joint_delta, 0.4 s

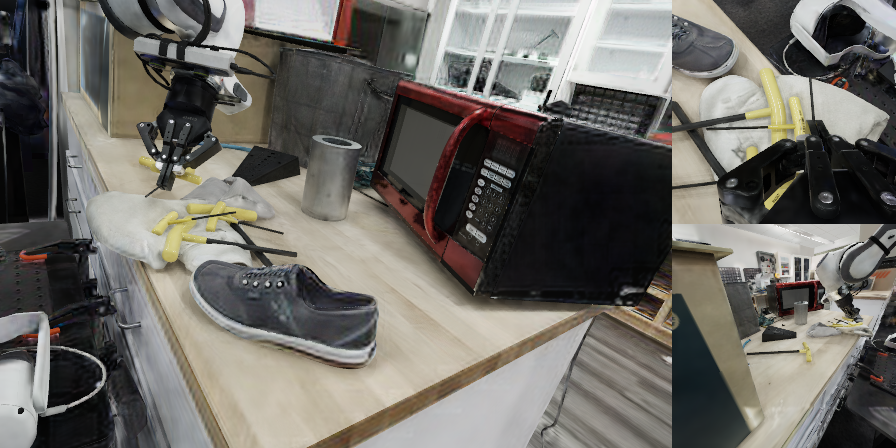R joints 2 -10 5 -149 -26 107 -29, 302 -65 91, -40 -49 -78, -77 64 -1, 4. Camera 133 -659 304, 61 70 -38, 79 -59 19

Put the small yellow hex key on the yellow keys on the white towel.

R495526499490472518508496
